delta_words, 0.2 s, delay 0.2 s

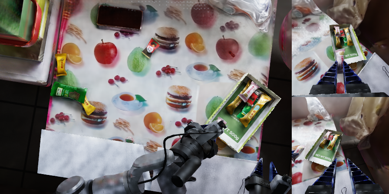R 382 940 -169, 29 59 76, 94 0 -35, 33. L 224 975 -61, 62 67 41, 63 -13 -76, 17. Camera 1084, 0 100 4, 100 0 0

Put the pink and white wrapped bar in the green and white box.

R right 0 open 1 L right 49 down 15 near 16 tipaway 1 cw 5 tipright 2 close 16
